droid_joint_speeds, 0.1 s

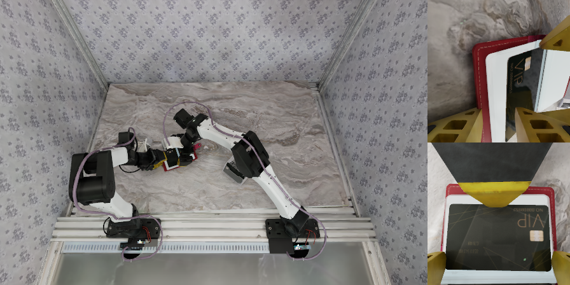R joints 48 145 124 -52 -31 -59, 307 162 24, -21 53 -82, 93 37 0, 84. L joints 6 92 36 -17 44 -22, 281 221 20, 28 -66 -70, 26 -65 72, 23. Camera -167 -1 955, 50 0 -87, 0 -100 0

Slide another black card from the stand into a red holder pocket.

[0.00, 0.00, 0.00, 0.00, 0.00, 0.00, 0.12, 0.00, 0.00, 0.00, 0.00, 0.00, 0.00, 0.75]
